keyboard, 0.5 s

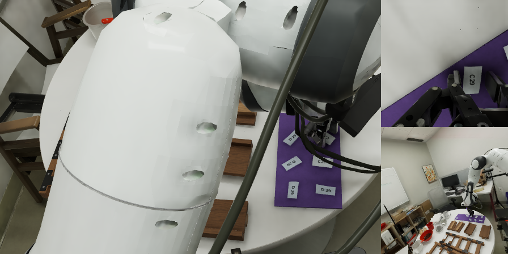R 91 836 554, 0 100 0, -70 0 -71, 39. Camera 853, -19 79 59, 97 23 0

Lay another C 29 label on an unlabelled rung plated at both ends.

> f1 w1 x3
